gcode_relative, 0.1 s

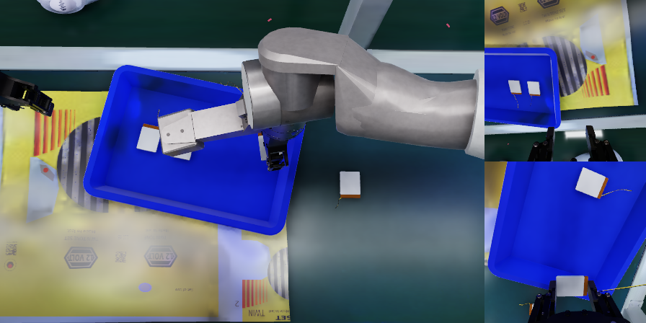R 344 -46 88, 2 0 -100, 99 14 2, 41. L 370 268 179, 0 -20 -98, 21 96 -20, 41. Camera 153 -5 854, 21 0 -98, 1 -100 0

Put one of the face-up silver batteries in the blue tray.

T1 G91 G1 X-1.2 Y2.9 Z-4.1 A-0.1 B0.2 C-2.4 S30.3
T2 G91 G1 X0.0 Y0.0 Z0.0 A0.0 B0.0 C0.0 S40.2
